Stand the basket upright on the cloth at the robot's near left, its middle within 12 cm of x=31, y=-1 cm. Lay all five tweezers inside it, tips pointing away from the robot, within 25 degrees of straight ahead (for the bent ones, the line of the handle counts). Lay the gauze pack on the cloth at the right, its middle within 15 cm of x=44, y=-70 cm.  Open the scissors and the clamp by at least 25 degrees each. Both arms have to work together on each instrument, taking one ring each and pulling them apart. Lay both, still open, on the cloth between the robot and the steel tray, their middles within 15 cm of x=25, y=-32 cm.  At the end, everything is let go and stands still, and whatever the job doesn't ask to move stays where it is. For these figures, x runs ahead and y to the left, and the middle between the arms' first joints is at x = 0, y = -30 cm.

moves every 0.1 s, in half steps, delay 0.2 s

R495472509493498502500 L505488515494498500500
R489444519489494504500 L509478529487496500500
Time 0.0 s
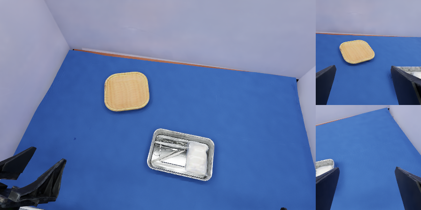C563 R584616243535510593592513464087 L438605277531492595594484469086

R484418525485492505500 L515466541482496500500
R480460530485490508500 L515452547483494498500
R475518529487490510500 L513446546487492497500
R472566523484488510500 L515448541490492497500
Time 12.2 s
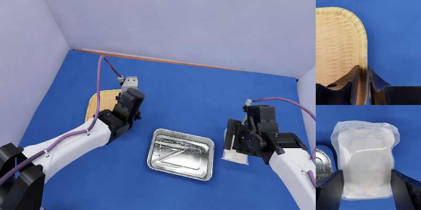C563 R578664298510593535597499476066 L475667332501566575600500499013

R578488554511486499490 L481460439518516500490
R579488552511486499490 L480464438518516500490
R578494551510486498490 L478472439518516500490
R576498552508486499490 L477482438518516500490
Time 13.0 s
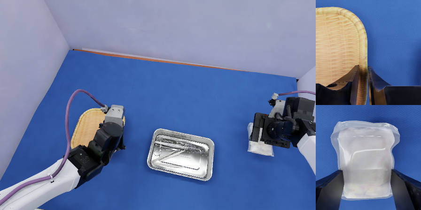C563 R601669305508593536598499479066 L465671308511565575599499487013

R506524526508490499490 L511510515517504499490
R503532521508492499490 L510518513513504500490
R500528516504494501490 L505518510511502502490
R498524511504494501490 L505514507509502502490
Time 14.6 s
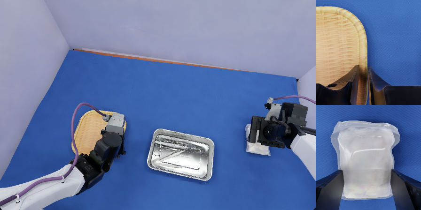C563 R603678308508592539598499481066 L466677310513560579599500485012

R498502506
hold
hold
hold
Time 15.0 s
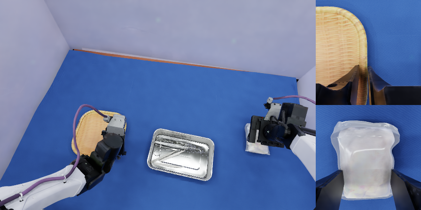C563 R603679309507591540598500483066 L466677310512559580599500484012

hold
hold
R500500500500500500522 L500500500500500500520
R500500500500500500522 L500500500500500500520
R500500500500500500521 L500500500500500500518
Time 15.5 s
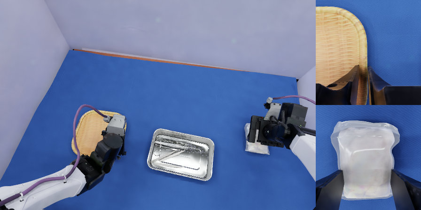C563 R603679309507591540599500483066 L466677310512559580599500484013

hold
hold
hold
hold
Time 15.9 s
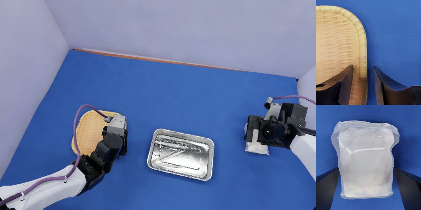C563 R602679308507592540599500483086 L466678309512560579599501484031

R500470500 L500466500
R501442498 L502434501
R500414494 L507424501499504502500
R498384496 L519420506500508500500
R497366492 L524438502497512503500
R497386492 L515470495493512508500
R490394475511494499493 L518480492492520512500
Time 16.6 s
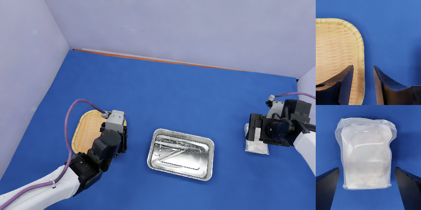C563 R602671308506592538599500483086 L469668310515558580598499483031

R481404457516488500493 L522478495494528513500
R475406447519484503495 L530472499495534512500
R468420433524478502494 L543472500494544513500
R462440428530476502494 L551478496491550516500
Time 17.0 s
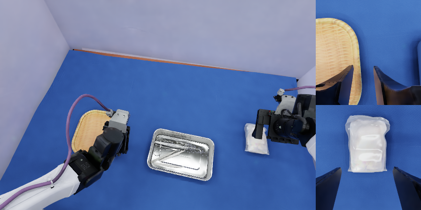C563 R601657304505589546599501487080 L472667308521563575596502471031

R456462420531472503489 L558482494492556519500
R458466427536470502493 L559492493489560522500
R461460441541470501489 L560498488488562524500
R462458443543468500493 L560498485486564522500
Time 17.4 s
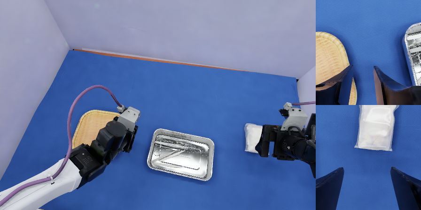C563 R595654290498585553600505497069 L478665308532566568588506453031

R459460444544468501489 L561494484487564521495
R456464441543466500493 L560494483487564521495
R453470438543466500489 L560494483487564521495
R451474437541464501493 L558496481487564521500
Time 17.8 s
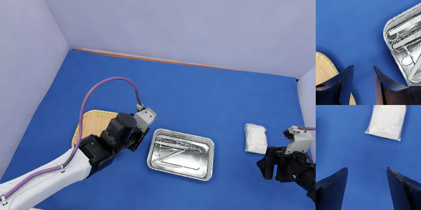C563 R591651279490574566599505509056 L487665307542573554572510431027

R450484436540464503489 L555496479487564521500
R447494433540462503493 L555496476487564521500
R453500454527468505495 L553496475485564521500
R458498475516476506500 L553496475485564521500
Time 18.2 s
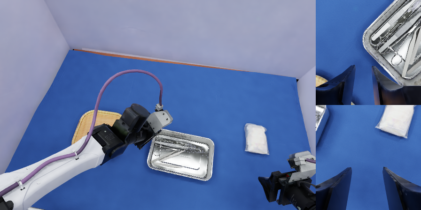C563 R586649267482559579597500522044 L496665306549579536547511412026

R467494495509482505500 L549498474485564521500
R476496498503488505500 L544500470483564523500
R480500496500490506500 L543500468482564521495
R481500497500492506500 L541498467482566521495
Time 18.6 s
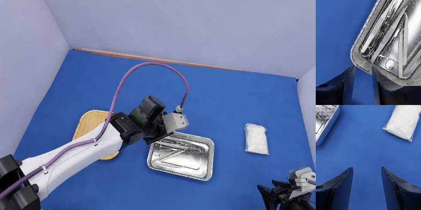C563 R584649265478555580596499528044 L504664306549584521524510403026

R484500497500494506500 L536502465482566521500
R489500498 L527506462480564523500
R491500498 L510506461482548518500
R496500499 L497514463483534514500
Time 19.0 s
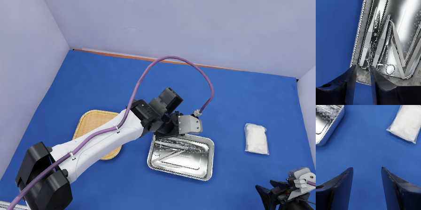C563 R583648265474554580595500531044 L513665306546589505496507400021

L486516464485522511500
L492514475488516505500
L500512482490512502500
L504512483492512501500
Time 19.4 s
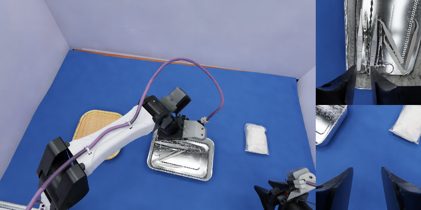C563 R582649265473554580595501531044 L513668303540592496484502401021

L506510484493510499500
L509512484493510499500
L507508485493508499500
L506508487493508499500
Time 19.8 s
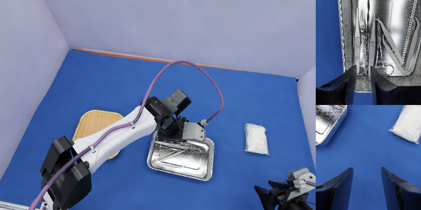C563 R582649265473554580595501531044 L513670303539592494482502402021

L503504487493508499500
L503498490494508498500
L505496488494506498500
L505496488494506498500
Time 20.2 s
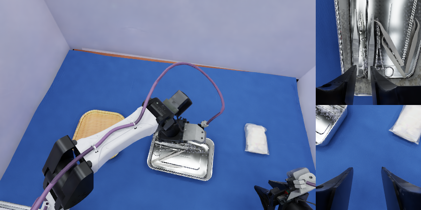C563 R582649265473554580595501531044 L513671303538592494482501402021

L503496490494506498500
L502496491496504499500
L500496494
L497498495
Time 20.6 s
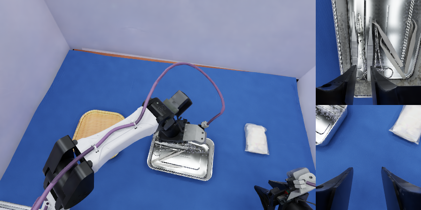C563 R582649265473554580595501531044 L514671302540591491479500402021

L497498497
hold
hold
hold
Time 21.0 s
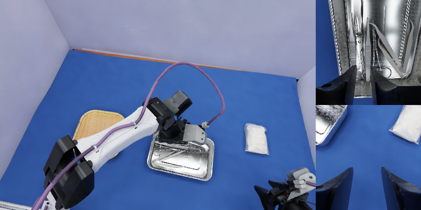C563 R582649265473554580595501531044 L514671301539591490479498402021

hold
L501508493
L503514484
L503516484
L501514490
L498514499
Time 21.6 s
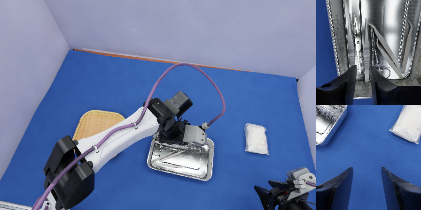C563 R582649265473554580595501531044 L514672299539592489478498403021

L498520506
L496530505
L496530505
L496528505
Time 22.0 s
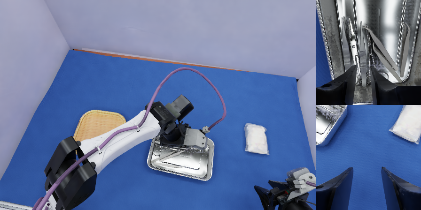C563 R582649265473554580595501531044 L514674299539591489477498403021

L496524505
L495526503
L495526503
L495530503
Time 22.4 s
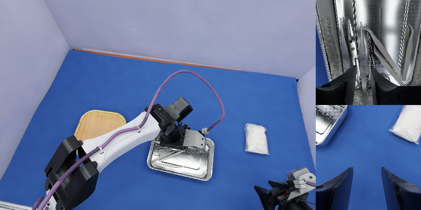C563 R582649265473554580595501531044 L515677299540591490477499403021

L493532502
L493528502
L492526501
L492522501
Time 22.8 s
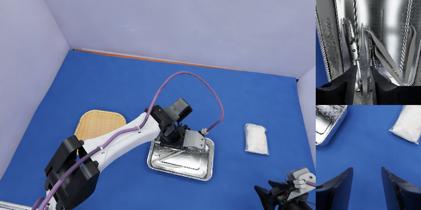C563 R582649265473554580595501531044 L515678299540591490477500403021

L492522501
L492522501
L492522501
L492518501
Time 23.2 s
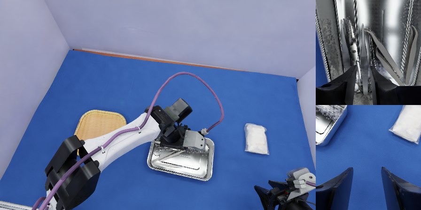C563 R582649265473554580595501531044 L515679299541591490477500403021

L493510502
L496504505
L496500505
L496500505
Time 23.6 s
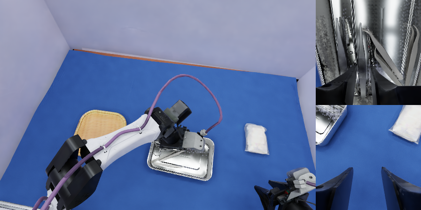C563 R582649265473554580595501531044 L514681298540591490478498402021

L496500505
L497500503
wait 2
L497498503
L497498503502502501479
L497498503502502501479
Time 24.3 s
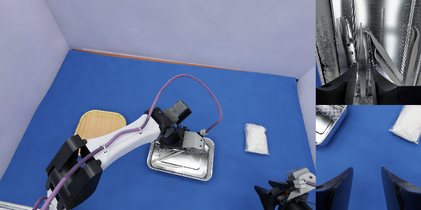C563 R582649265473554580595501531044 L515681298540591490479498402021

L499498502502502501487
L499498502502502501490
L499498502502502501490
L497498503502502501490
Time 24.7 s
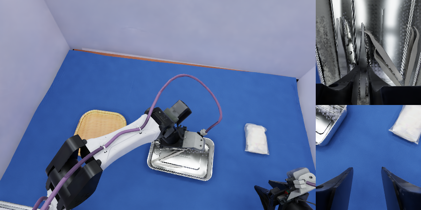C563 R582649265473554580595501531044 L515681298540591490479498402011

L504484501
L510470498
L514448496
L517428496
L516400493
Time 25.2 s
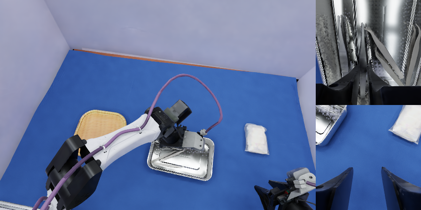C563 R582649265473554580595501531044 L514678300538592492479500402011

L512382486
L487380484494490498490
L465386483493480499490
L432420484492466501490
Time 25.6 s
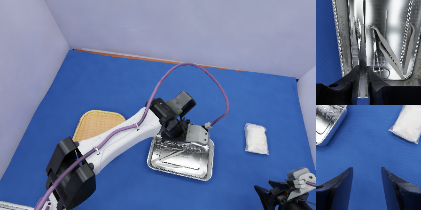C563 R582649265473554580595501531044 L516666302540591494479503402011

L419432493494454498490
L408448503497446495490
L415462516501442490490
L425472523505442488490
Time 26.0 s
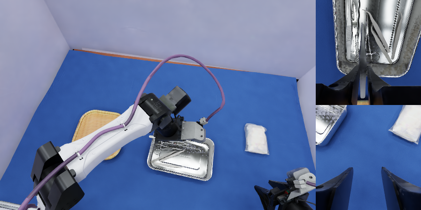C563 R582649265473554580595501531044 L502660299535594497497497400011

L432478524506444487490
L435476526506444487490
L437476528507444485490
L436476529509442487490
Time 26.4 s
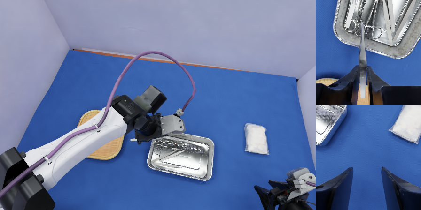C563 R582649265473554580595501531044 L489662301533594506523498403011

L433480526509442487490
L433484526509442487490
L431486528509444487490
L431488531509444487490
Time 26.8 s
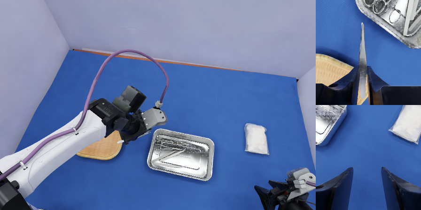C563 R582649265473554580595501531044 L477663303531594514544499410011

L433490529510444488490
L433490529509444489490
L431490528509444489490
L431490531509444489490
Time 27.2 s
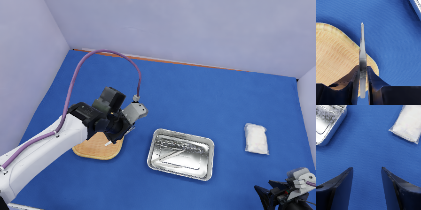C563 R582649265473554580595501531044 L463666306525594523568500427011

L429492531512444489490
L428494528511444491490
L428494528511446491490
L429492531512446492490
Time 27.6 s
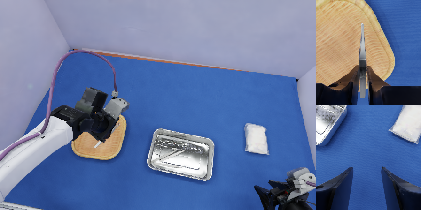C563 R582649265473554580595501531044 L450669308518594529585501447011

L426494531512446492490
L429498531512444492490
L437500530514446493490
L458496527514458493490
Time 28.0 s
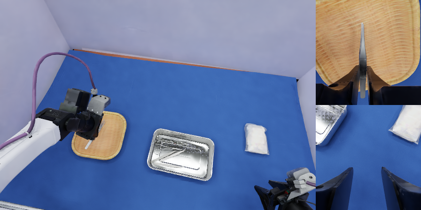C563 R582649265473554580595501531044 L437672311509594533595501470011

L476502525514472493490
L489508522512482492490
L492512522512488492490
L496508520511490493490
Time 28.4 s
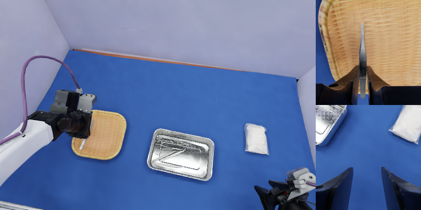C563 R582649265473554580595501531044 L433674312505593536598502481011

L502508520508492494490
L507510519508494494490
L507514516505494494490
L505518512505494494490
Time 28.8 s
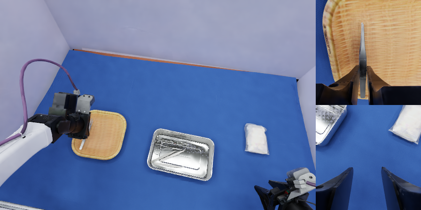C563 R582649265473554580595501531044 L431677313505593538599502483011

L505516512505494494490
L505516515505494494490
L505508515505494494490
L505502515507494495490
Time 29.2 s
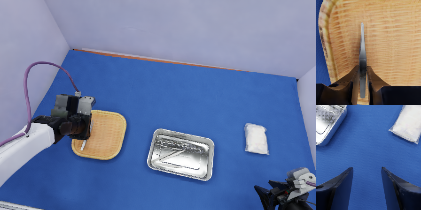C563 R582649265473554580595501531044 L431680313504593537599502483011

L505498512505494494490
L505496512505494494490
L505496512505494494490
L505496512505494494490
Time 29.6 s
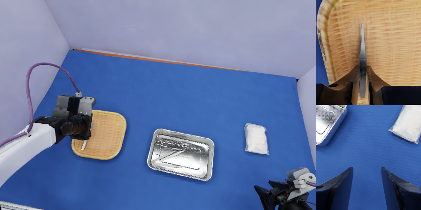C563 R582649265473554580595501531044 L431680313505593538599502483011

L505496510505496494490
L505498507504498495490
L503498503
hold
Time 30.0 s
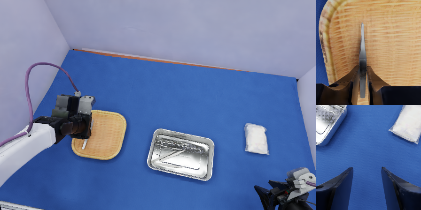C563 R582649265473554580595501531044 L431680314505592540599501486011

hold
hold
hold
L503498500500500500514
L503498500500500500505
